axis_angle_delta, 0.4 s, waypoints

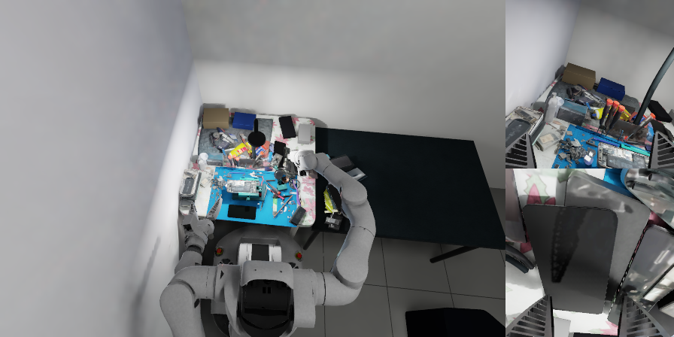R 755 -177 35, 59 1 -81, -13 99 -8, 70. L 360 249 250, 94 -3 -35, 9 -94 32, 119. Camera -100 38 1399, 48 2 -87, 5 -100 1

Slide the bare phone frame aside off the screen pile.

right position: 0.0 -0.2 -0.1; rotation: -0.02 0.81 -0.58 0.2; gripper: 7.2
left gripper: 11.9
